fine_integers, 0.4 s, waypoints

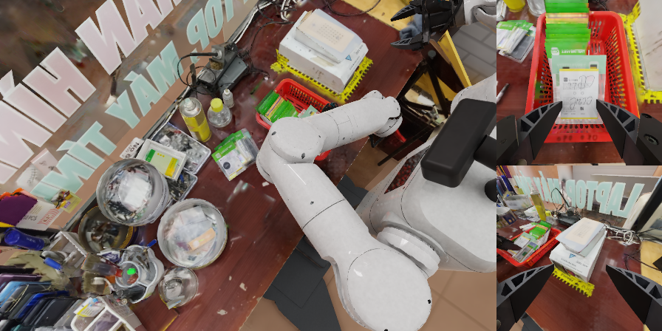R 258 -514 212, 70 41 -59, 51 -86 0, 89. L 256 -170 85, 38 1 -92, 4 -100 1, 66. Camera 189 290 1052, 18 -21 -96, -78 -62 -1
25840,-51382,21184,-25167,-6896,-12778,8917,25564,-16997,8475,-30774,-687,-6141,6600

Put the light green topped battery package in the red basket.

25840,-51382,21184,-25167,-6896,-12778,8916,25303,-16912,5843,-30775,-754,-5995,5106
